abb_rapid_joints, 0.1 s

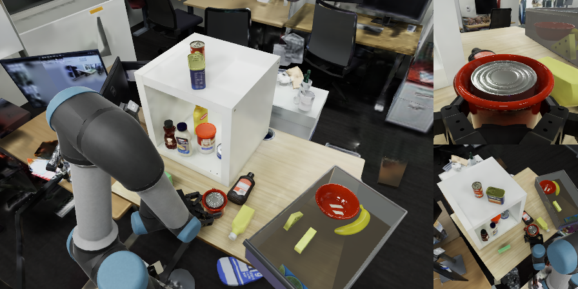R joints -194 -74 151 -59 112 -173, 393 -53 41, 77 -58 -28, -60 -80 0, 77. Camera -135 -339 975, 62 32 -71, 46 -89 0
MoveAbsJ [-193.6,-74.0,150.7,-59.0,112.3,-173.2], vmax, fine, tool0;
g_MoveTo 77.2;

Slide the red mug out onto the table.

MoveAbsJ [-193.7,-74.0,150.7,-59.1,112.3,-173.2], vmax, fine, tool0;
g_MoveTo 41.9;
